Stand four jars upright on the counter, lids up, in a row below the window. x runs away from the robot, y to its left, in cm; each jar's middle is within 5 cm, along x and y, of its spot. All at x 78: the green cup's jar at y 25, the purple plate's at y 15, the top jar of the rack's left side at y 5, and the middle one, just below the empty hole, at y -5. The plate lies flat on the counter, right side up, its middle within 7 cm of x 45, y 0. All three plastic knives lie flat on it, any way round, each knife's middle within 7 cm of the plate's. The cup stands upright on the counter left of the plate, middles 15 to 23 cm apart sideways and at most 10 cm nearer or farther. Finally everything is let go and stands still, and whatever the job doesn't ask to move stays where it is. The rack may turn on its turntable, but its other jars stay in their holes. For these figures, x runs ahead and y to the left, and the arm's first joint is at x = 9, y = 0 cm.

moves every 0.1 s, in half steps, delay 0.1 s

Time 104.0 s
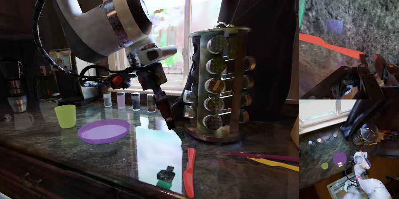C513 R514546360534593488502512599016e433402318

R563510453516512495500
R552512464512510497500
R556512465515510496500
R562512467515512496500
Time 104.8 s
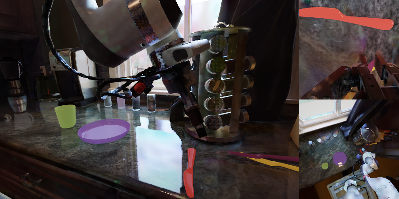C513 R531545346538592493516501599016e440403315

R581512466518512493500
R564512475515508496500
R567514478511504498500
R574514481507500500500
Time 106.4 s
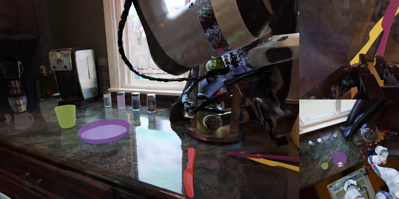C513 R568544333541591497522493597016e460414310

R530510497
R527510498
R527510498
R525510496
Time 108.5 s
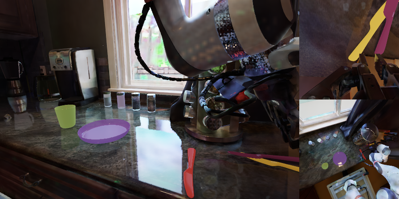C513 R575546333540591499521492597017e465418308

R531524526498502499515
R542532531500502500507
R546536532
R550538533498504499500
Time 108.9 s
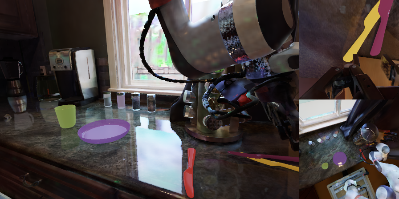C513 R578548336540592499521492598034e468420309

R547540530500506497500
R543540530500506497500
R533530520
R524530511
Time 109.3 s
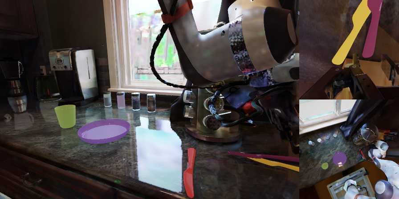C513 R583553341540592499522492597034e473425311

R519528504
R514522501
R512520501
R510520503
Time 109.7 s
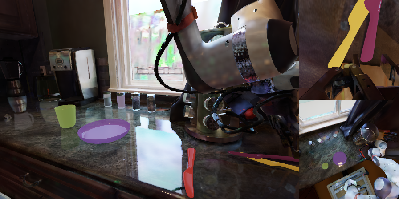C513 R585557341539592498522492597034e476429312

R509520502
R508518503
R508518503
R509518504
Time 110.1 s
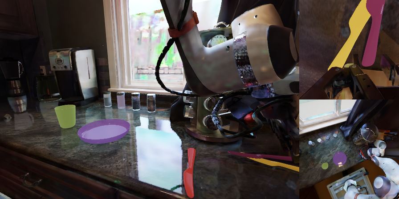C513 R585560341539592498523493597034e477430313

R510514503
R510510503
R509506504
R509502504
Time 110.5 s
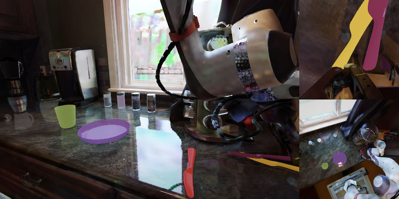C513 R585562341538592497523493597034e478431313

R508500503
R505500504
R503502502
hold
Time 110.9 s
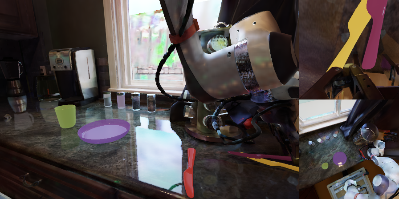C513 R586562342540591497523493597034e478432314

hold
hold
hold
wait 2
R500502500500500500466
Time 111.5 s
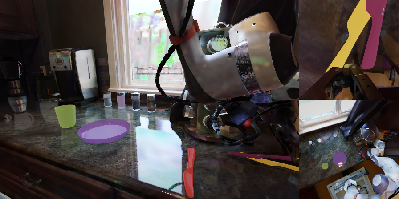C513 R586562342541591497523492597034e478432315

R500504500500500500466
R500504500500500500470
R497504500500500500479
R497506500499500502481
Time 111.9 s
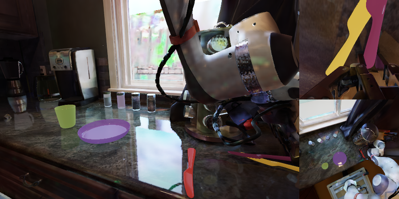C513 R587562342541591497523492597020e478432315

R497506500499500502481
R497506500499500502481
R497506500
R497504500
R497504500
R497504500
R497504500
R497504500
R498504499
R498504499
R498504499
R498504499
R498504499
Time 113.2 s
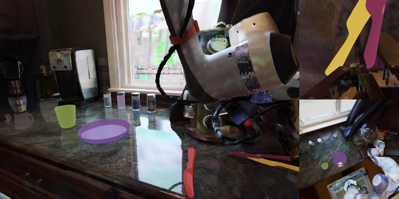C513 R587562342541591497523493597019e478432315

R498504499
R495486496
R492468494
R479450484
R468432476
R448420473
R430412473501500498490
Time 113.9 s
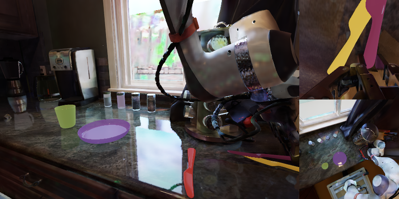C513 R586560341540591496524494597019e477430314

R408422486502502497490
R391434498502504497490
R398444503502504494490
R394452508502504494490
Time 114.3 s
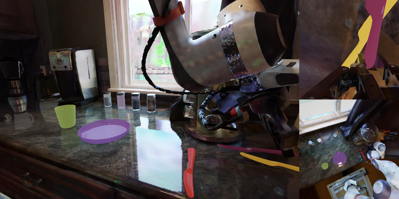C513 R576555339539592495525494597019e470423314

R394454511503504492490
R390454513503506492490
R410454510503506492490
R409454514503506492490
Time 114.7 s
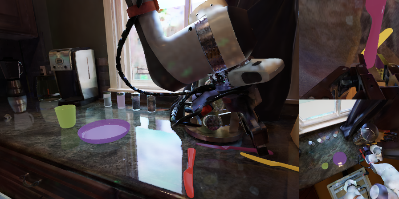C513 R563555341540591493527496596019e463417318

R406454519506506492490
R398458523506506492490
R413460519508504493490
R411460525506504495490
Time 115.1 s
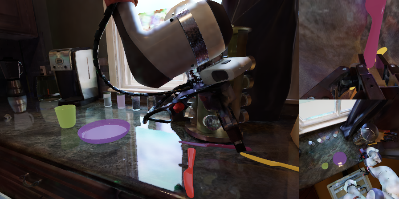C513 R551553344542590490529496596019e457413321

R408460529506504495490
R399462534505506494490
R416464525504506495490
R416462529504506495490
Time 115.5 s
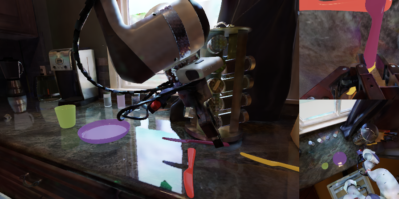C513 R540553348543590490531495595019e451410322

R415464533504506495490
R406464542503506492490
R419466534502504494490
R418466539502504494490
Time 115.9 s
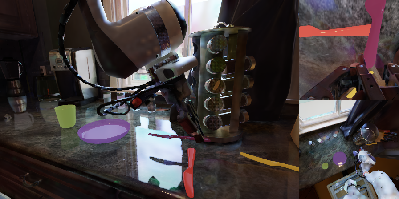C513 R530552354544589489534495594019e445407323

R418466543504504495490
R410468550505506494490
R423470539504506495490
R420470540504506495490
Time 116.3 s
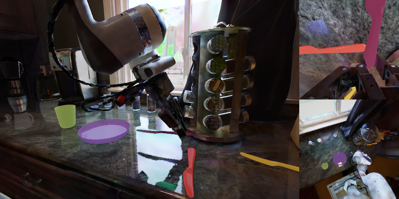C513 R520551361545588488535495594019e440405323

R417470540504508495490
R411472545504508495490
R426472535504506498490
R424474535504506498490
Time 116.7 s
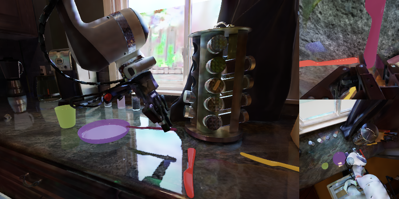C513 R511550369546588486537495593019e436404324

R422474537502506497490
R418474539504508495490
R411474545504508495490
R410474547504508495490
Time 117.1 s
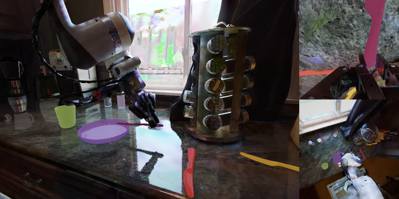C513 R501549376547587485540495592019e432403326

R424474535502506497490
R424474535502506497490
R425474536502506497490
R444476525504506495490
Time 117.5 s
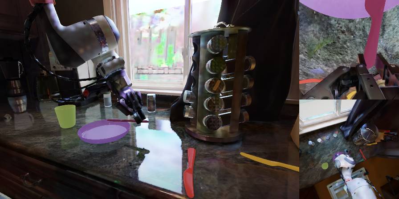C513 R490549383547586483542495591019e428403328

R447480528504506495490
R452486527504506495490
R463486522502504497490
R471502518
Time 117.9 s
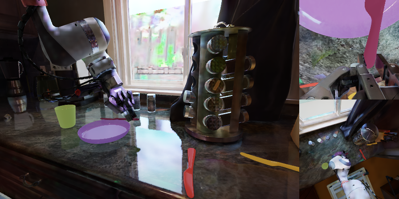C513 R482548388548586482544494590019e426403329

R480514513
R486518509
R491520508
R496518509
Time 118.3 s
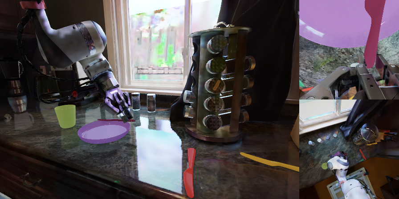C513 R479551389548586481545495589019e427403331

R498516509
R498514509
R498512509
R498512509
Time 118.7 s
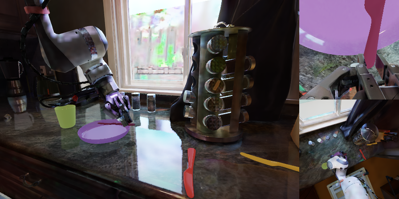C513 R479554389548585480545495589019e429405334

R498510509
R498504509
R498500509
R498496506
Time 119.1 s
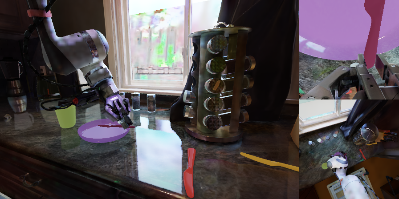C513 R479556389549585480545495589019e430406336

R498496506
R498496506
R498496506
R496496505
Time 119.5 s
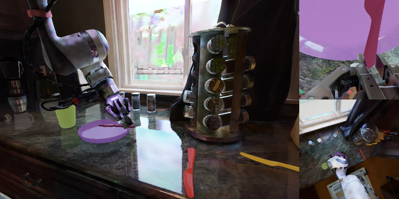C513 R479556390549585480545495589019e430406336

R496498505
R496498502
R497498500
R497498498
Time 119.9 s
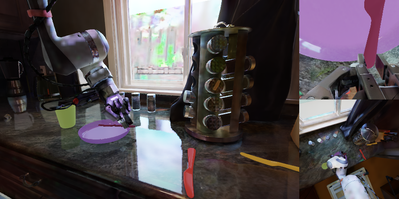C513 R479556391549585482544493589019e430406336

R498498496
R499496494
R499496494502502501514
R499496494500502500509
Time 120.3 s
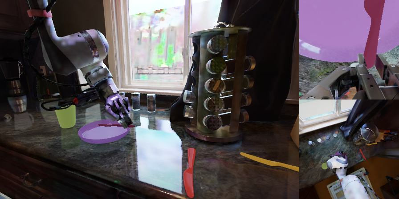C513 R478556391549585482544493589019e430406336

R499496494500502500509
R502494494
R502476497
R502458497
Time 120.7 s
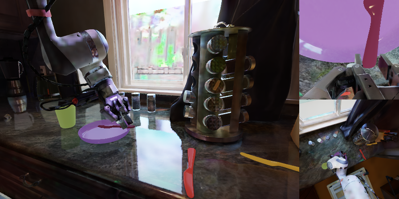C513 R478556390549586482545493589028e430405335

R505442494
R510430487
R522434467
R538444446497500500500
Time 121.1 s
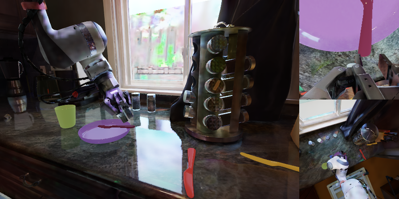C513 R479549391548586484545491589028e426403330

R551466428496502502500
R557482421496504505500
R555494426498502506500
R557500431
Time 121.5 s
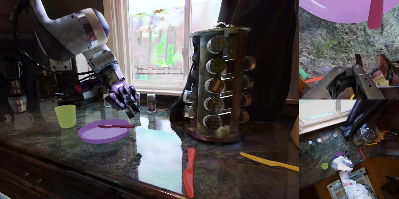C513 R487544381548586482548492587028e423401323

R562502431499500504500
R563502430
R566502429500500503500
R566502429
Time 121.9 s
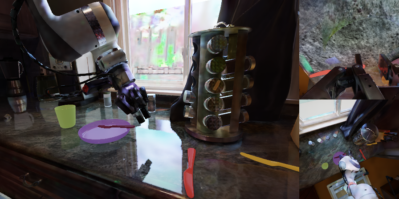C513 R496544370546587481550492586028e424400319

R567502428500500503500
R569502429
R572502431499500504500
R573502433
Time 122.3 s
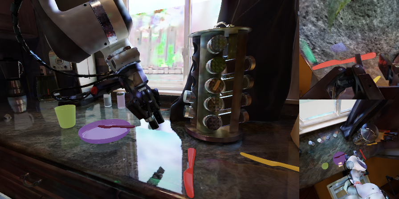C513 R505544359545588482552491585028e426400316

R579504439499500504500
R586506442
R591510446
R597514451498498503500
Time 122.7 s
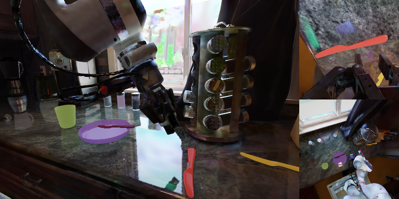C513 R513543350543588482554491584028e428400314

R600518453496500505500
R604520455
R607522458498500506500
R609522462498502506500
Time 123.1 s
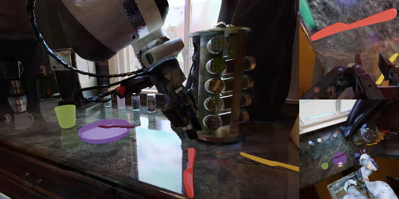C513 R525543342543589482555491583028e433401314

R609524465498502506500
R611524466
R611524466498500506500
R609526465
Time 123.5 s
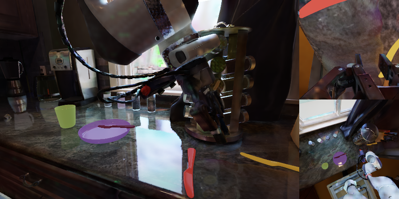C513 R540543334541590482557491582028e442404316

R612526464499500504500
R611526466499500504500
R606526469499500504500
R583526480
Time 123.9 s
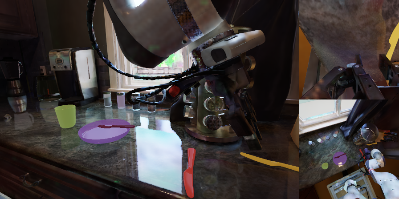C513 R553543328539590482559491580028e449408316

R572526487498500506500
R563526493
R559524492
R552522491498498506500
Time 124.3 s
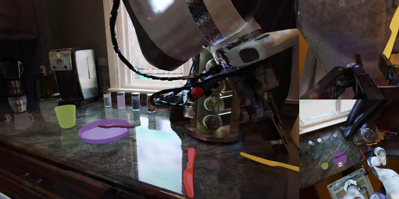C513 R562544325539590482560490580028e454411316

R544522491498500506500
R539522494498500506500
R535522496496500505500
R532522497495498506500
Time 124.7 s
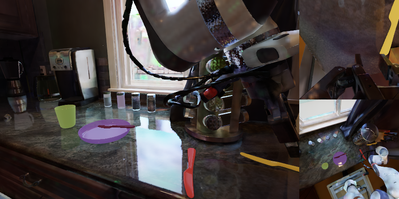C513 R567544323539591483560490579028e458413316

R531522496495500506500
R529522494497500508500
R524520498497500508500
R518520499497498508500
